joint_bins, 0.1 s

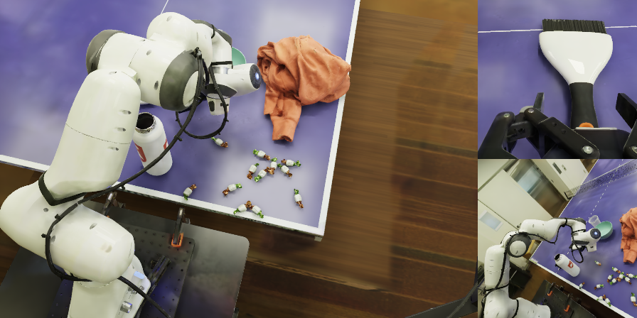R joints -13 53 0 -97 65 120 33, 627 40 51, 11 80 -59, 99 -13 1, 88. Camera -186 -357 1148, 49 11 -87, 22 -98 0

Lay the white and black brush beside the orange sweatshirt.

128 127 128 127 128 128 127 255
